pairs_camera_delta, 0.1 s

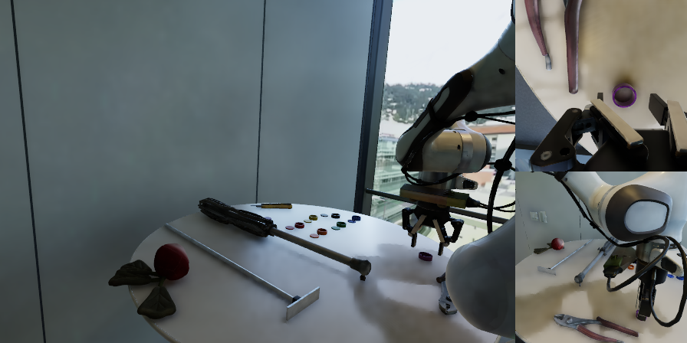R 459 208 770, -4 98 17, -70 -15 70, 62. Camera 347, 4 -99 -16

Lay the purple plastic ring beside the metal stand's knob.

position x=+0 y=+17 z=+4 rotation rx=-0.5 ry=+0.3 rz=+0.0 grip=+1
